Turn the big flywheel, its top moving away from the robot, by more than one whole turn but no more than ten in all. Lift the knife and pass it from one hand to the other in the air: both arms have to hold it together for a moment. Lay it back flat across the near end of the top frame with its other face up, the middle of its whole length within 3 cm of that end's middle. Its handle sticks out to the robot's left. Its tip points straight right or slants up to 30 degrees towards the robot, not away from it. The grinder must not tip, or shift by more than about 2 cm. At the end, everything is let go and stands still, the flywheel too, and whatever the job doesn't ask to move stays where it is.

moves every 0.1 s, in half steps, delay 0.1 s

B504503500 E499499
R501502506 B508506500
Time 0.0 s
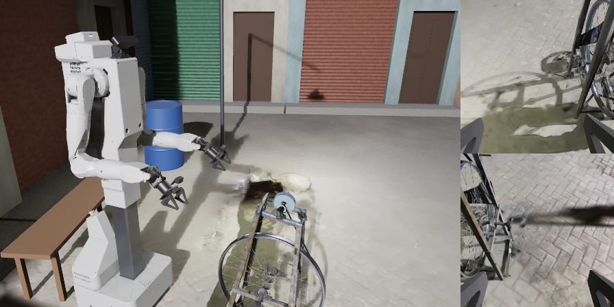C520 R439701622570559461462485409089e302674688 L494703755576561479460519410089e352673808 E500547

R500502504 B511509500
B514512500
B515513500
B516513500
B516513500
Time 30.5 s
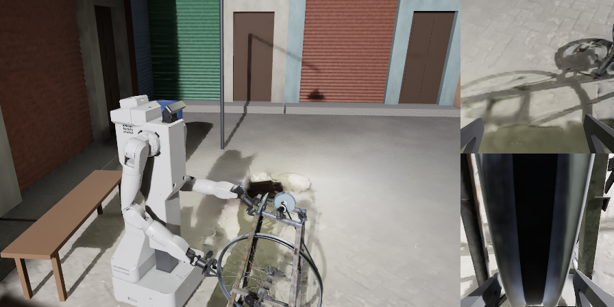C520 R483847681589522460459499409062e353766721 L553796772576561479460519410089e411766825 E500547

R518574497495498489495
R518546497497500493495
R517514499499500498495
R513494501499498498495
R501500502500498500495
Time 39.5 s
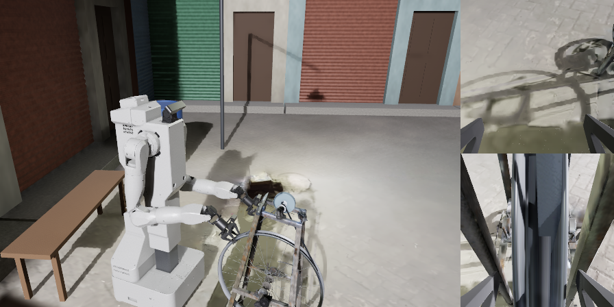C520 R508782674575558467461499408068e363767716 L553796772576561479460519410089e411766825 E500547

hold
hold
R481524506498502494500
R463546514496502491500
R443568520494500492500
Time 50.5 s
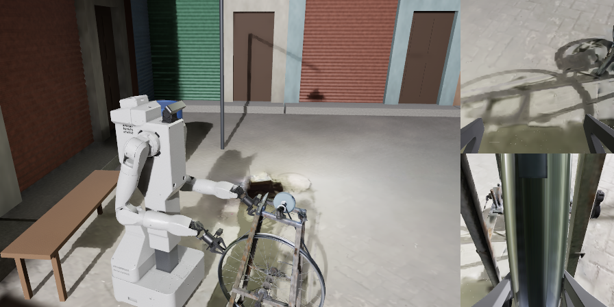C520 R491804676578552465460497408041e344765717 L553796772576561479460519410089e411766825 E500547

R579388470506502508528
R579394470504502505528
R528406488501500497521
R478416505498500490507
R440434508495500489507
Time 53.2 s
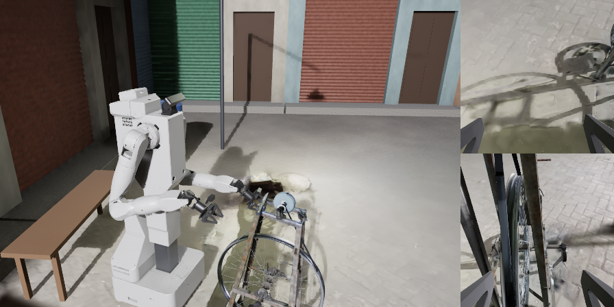C520 R483744665583542463460499408077e336751710 L553784772576561479460519410089e411754825 E500547

R499454498e500456500 L500456500e500456500
R500456500e500456500 L500456500e500456500
R500456500e500456500 L499456498e500456500
R499454498e500454500 L500456500e500454500
R499454498e500454500 L501454502e500454500
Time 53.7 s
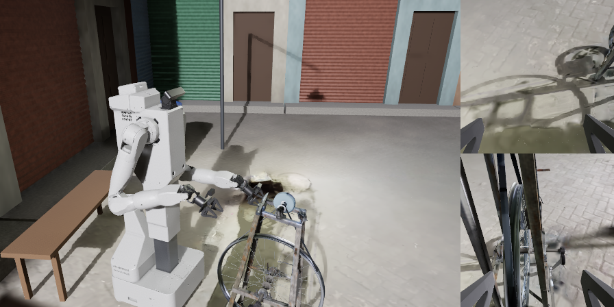C520 R483735665583542463460499408077e336742710 L553775772576561479460519410089e411745825 E500547

R499456498e500454500 L500454500e500454500
R499456498e500456500 L499456498e500456500
R500454500e500456500 L500456500e500456500
R500454500e500456500 L500456500e500456500
R499454498e500454500 L500456500e500454500
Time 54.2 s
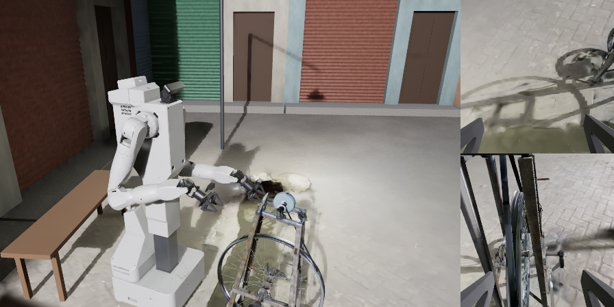C520 R483726665583542463460499408077e336733710 L553766772576561479460519410089e411736825 E500547

R499456498e500454500 L500454500e500454500
R499456498e500454500 L500454500e500454500
R499456498e500456500 L500456500e500456500
R499456498e500456500 L500456500e500456500
R499454498e500456500 L500456500e500456500
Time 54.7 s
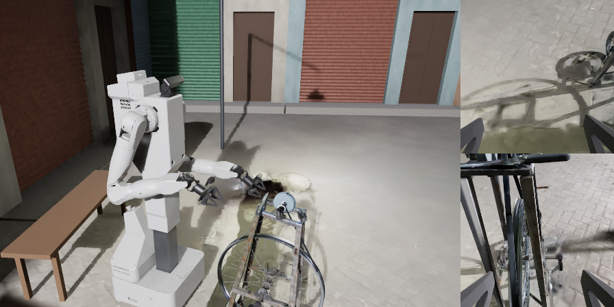C520 R483718665583542463460499408077e336724710 L553757772576561479460519410089e411727825 E500547

R500454500e500454500 L500456500e500454500
R500454500e498454501 L500454500e500454500
R499454498e498454501 L500456500e500454500
R499456498e498456501 L500456500e500456500
R499456498e500456500 L500456500e500456500
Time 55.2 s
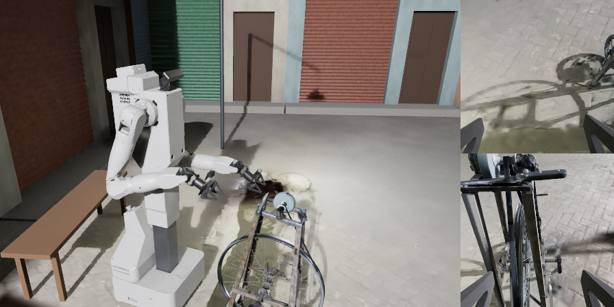C520 R483709665583542463460499408077e336716710 L553749772576561479460519410089e411719825 E500547

R500456500e500456500 L500456500e500456500
R500462500e498462501 L500464500e500464500
R499476498e498476501 L500478500e500476500
R499490498e498486501 L499490498e500488500
Re496490502 L500496500e500490500
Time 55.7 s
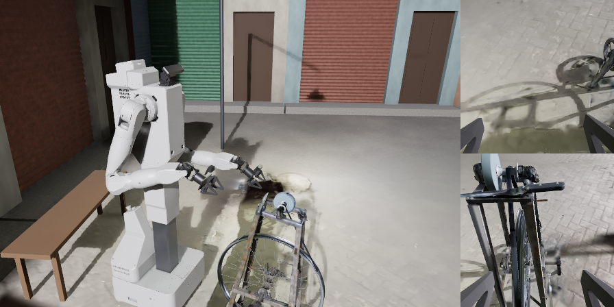C520 R483702665583542463460499408077e336709708 L553742772576561479460519410089e411712826 E500547

Re496490502 Le500492500
Re496490502 Le500492500
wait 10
R509494496491488504500 L498488490496512500500
R516488491482476508500 L495478483488522498500
R520482481474470511500 L497470488488526497500
R520480472472472512500 L500470496489524496500
R522482475475470513500 L499476494490526498495
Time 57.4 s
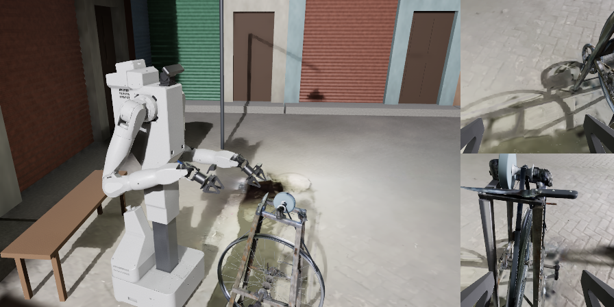C520 R486700665586543473475488404077e336707694 L552738767572559462447512416089e413711831 E500547

R522482480477470512500e507452360 L497476488488526497495
R521482478474470511500e510444361 L498474490488526497495
R521482478472466512500e513434359 L497474488488526498500
R524482474471466513496e520426360 L499474487490526498500
R525478472471464513500e526418363 L501474487489526496500
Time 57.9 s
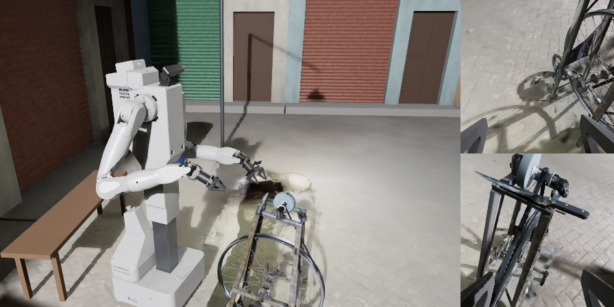C520 R490698662587548486501471404076e338697666 L549732763560552440428503431082e418709842 E500547

R527478471471464513500e531414369 L501472487488526497500
R527476467469464513500e535410378 L501474487488524497500
R529476466469464513500e539410389 L501476487488524497494
R528474464470466511500e541414404 L500476485488526497494
R531474465472468510500e542422421 L501474487488526498495
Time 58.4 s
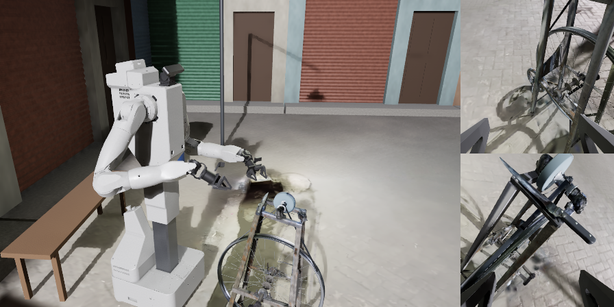C520 R496696660583556502532455417073e345681642 L548726757545542421414497450077e425706848 E500547

R529476466474470509500 L503472488488524498500
R530476469475472508495 L505470487488524497500
R531478471475472508495 L503472486488526497500
R535478470478476514495 L502474484488526497495
R539478468480480519500 L503472486488524497495
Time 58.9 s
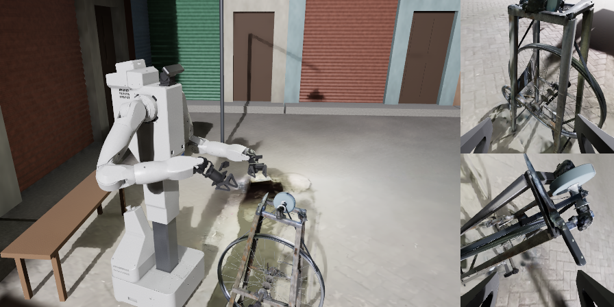C520 R501694657575566512557446438068e355668628 L546720753524532408404493473073e434703849 E500547

R545478468481484528500 L504472485488524497500
R551480467482488534500e603466482 L503472486488526497500
R557480466482488538500e621464487 L504472485488526497500
R563482469481488543500e636460491 L504470485486524497500
R568482466479488548495e649454497 L504470485486524497494
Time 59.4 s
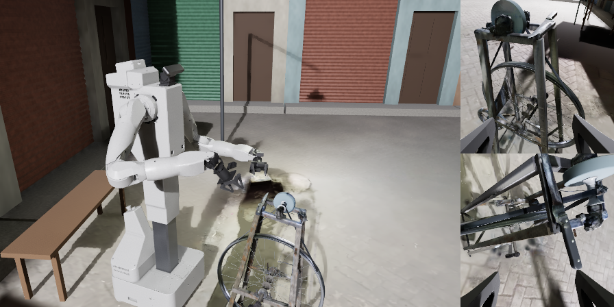C520 R507694653559580512573453451067e370662624 L544714748501520402400493497069e444700847 E500547

R574484464479488553495e663448504 L504470483486524497494
R579484461478488555500e675442512 L503470481488524497495
R583482460475486559500e684434518 L505468481486524497500
R571478467479488546500e651442517 L504478485490514498500
R569478468480488545500e649438523 L504482485493512499500
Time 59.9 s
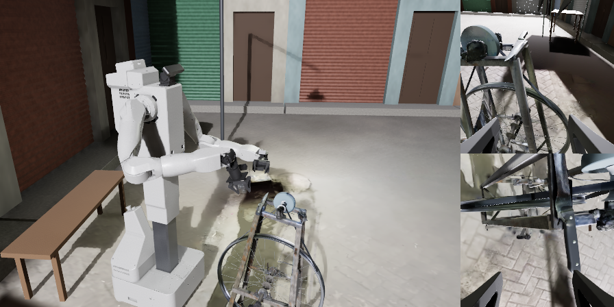C520 R515696649536593508586470459062e390657625 L543707745480510403402496520061e454698841 E500547

R567476469481490543500e640436527 L499484487491516500500
R562476471484492538500e625438527 L498488486491516500500
R548476479487494525500e591448519 L505484487493506499500
R539476485490496517496e570454516 L502486490495506498495e520486500
R530478489494496511496 L499490494496508500495e521484504
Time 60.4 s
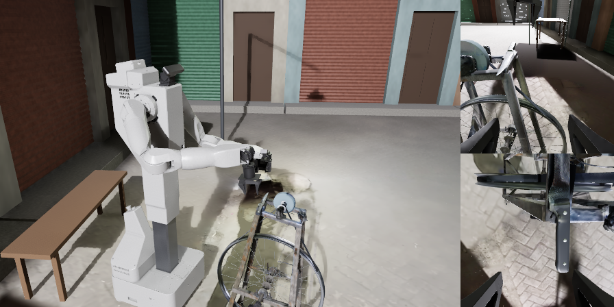C520 R524696645511599500594490467061e411648629 L543704742470504405405498530060e460696836 E500547

R522488490495496509500 L499496498497510499500
R518496490495498509500 L510486502497506497500
R514502492494498511500e534468509 L508486499495506498500
R516498497494496511500e537462510 L504488494495506498500e523482503
R517484495498498505500 L502494495e521482513
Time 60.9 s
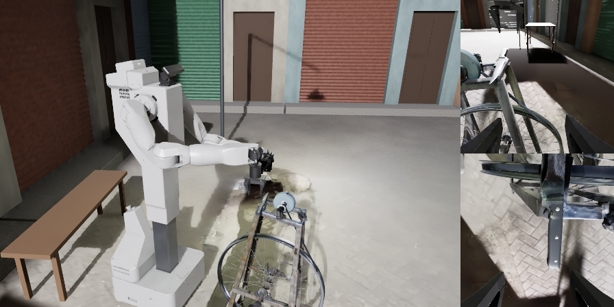C520 R528697643500600495595498470058e420643632 L542702741462501407407500538056e464694835 E500547

R515476496
R505488496 L513494510
R498498496 L509494507
R498502496 L505496502
hold
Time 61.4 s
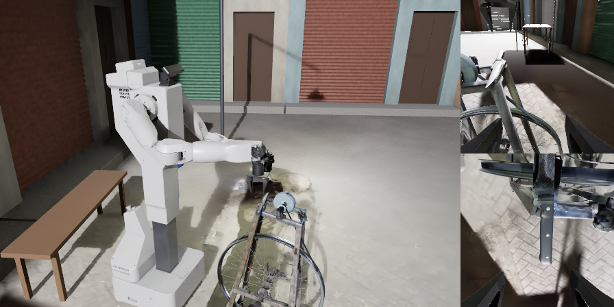C520 R531693643500600495596498471058e423640633 L541702740460500408408500540056e465692837 E500547

hold
hold
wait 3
R506526493
R512554488500498500500
R508548492
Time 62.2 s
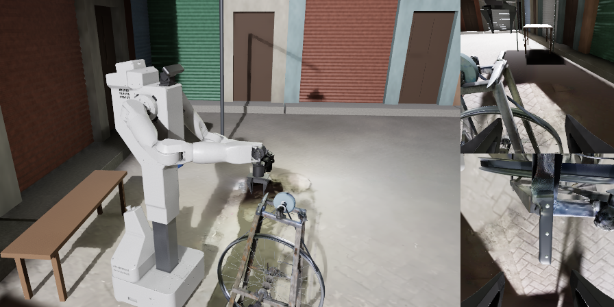C520 R531696641500600495596498471058e423640633 L542702740461500408408500539056e466692837 E500546

R504548500499498503494
R510542498500498500494e510502509
R512540497e510498509
R507516497
R508510499
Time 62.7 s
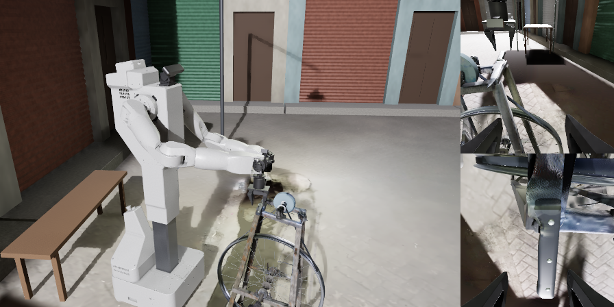C520 R531710640498600495596501472052e425644636 L542702740461500408408500539056e466692837 E500546

R509512501
R505516502
R502516504
R502516504
R503514503
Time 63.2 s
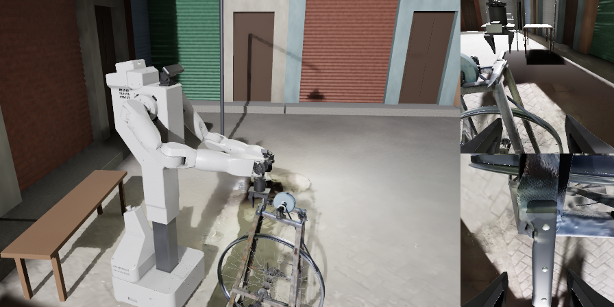C520 R532714640499600495596500472052e426645637 L542702740461500408408500539056e466692837 E500546

R505512502
R503512503
R503508501
R503502501499498498460e501490497
R503498501499498498460e503488497
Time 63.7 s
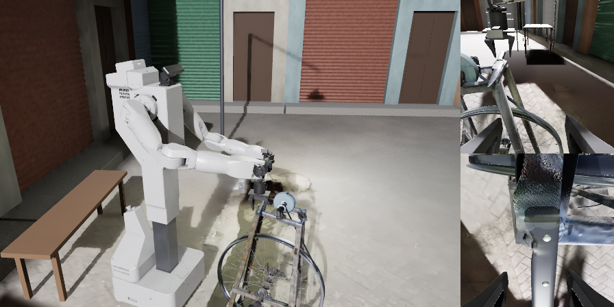C520 R532717640499600495596500472044e426647638 L542702740461500408408500539056e466692837 E500546

R504492498500500500462
R504488500499500498479
R506488499499500498479
R504492498499500498479
R502494499
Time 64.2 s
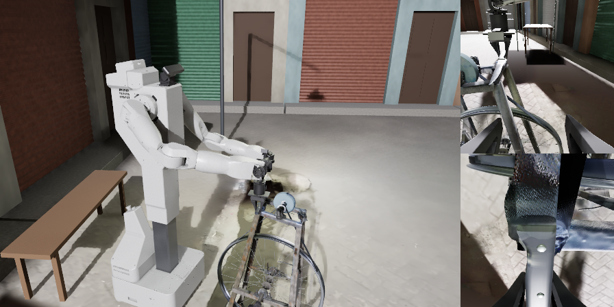C520 R532718640499600495596500473021e426646638 L542702740461500408408500539056e466692837 E500546

hold
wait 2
R497468503507500497490 L498498494
R492438508514502496490 L495496489
R492420506517502495490 L493494483
R496444495511502495490 L494494485
